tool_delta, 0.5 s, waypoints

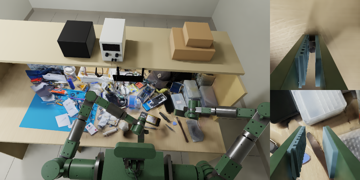R 387 1095 528, 10 88 46, 98 1 -22, 21. L 75 1180 389, 3 100 0, -3 0 -100, 8. Camera 1195, 2 83 56, 100 -3 0

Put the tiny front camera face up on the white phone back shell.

R500500500500500500499 L498496502501500454513
